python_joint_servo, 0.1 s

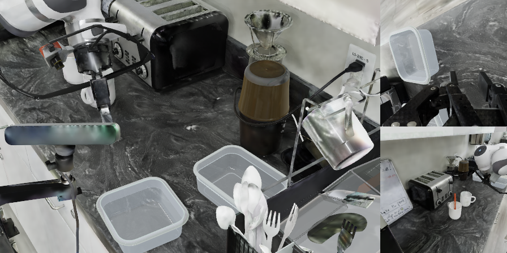R joints 11 7 -22 -136 -50 127 43, 447 -224 116, -16 -62 -77, 28 72 -64, 33. Camera 91 -1063 761, 45 66 -59, 83 -56 0
arm.servo_j([0.186, 0.115, -0.388, -2.365, -0.876, 2.217, 0.753])
arm.gripper.move(0.033)

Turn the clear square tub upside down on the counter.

arm.servo_j([0.170, 0.172, -0.429, -2.390, -1.077, 2.265, 0.824])
